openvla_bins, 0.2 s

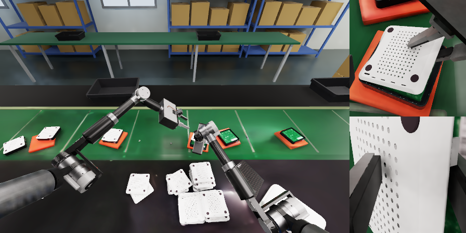R 160 144 898, 22 22 95, -26 95 -16, 28. L 61 34 816, 78 42 46, 7 67 -74, 58. Base. Head 0 42. Camera 771, 0 -74 -67

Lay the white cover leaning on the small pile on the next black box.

122 136 125 119 125 130 84 128 128 128 128 128 128 181 128 128 128 128 128
